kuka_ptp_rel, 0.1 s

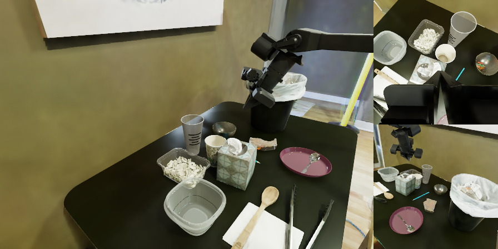R joints -3 121 121 -63 -17 -33, 507 20 281, 45 27 -85, 54 -84 2, 0. Camera 216 605 545, 62 -63 -46, -72 -69 -3

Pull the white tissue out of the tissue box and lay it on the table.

PTP_REL {A1 -0.35, A2 1.81, A3 -0.28, A4 0.25, A5 -0.91, A6 -2.68}
GRIP(20.1)
